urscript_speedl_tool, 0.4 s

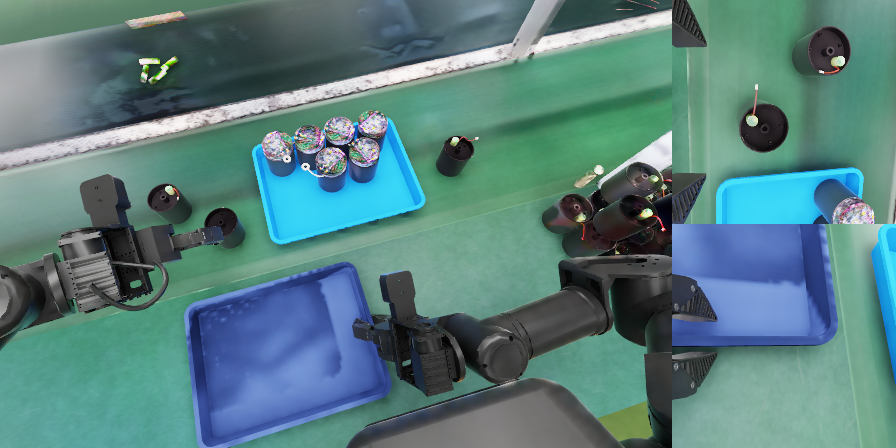R 68 767 88, -31 91 27, 93 24 27, 30. L -276 614 213, 3 93 37, 95 -14 26, 108. Camera 792, 0 92 39, 100 0 0

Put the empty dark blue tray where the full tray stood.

speedl(in_tool([0.001, -0.001, -0.001, 0.00, 0.01, -0.01]), a=5) # right
rq_move(177) # right
speedl(in_tool([0.000, 0.000, 0.000, 0.00, 0.00, 0.00]), a=5) # left
rq_move(0) # left
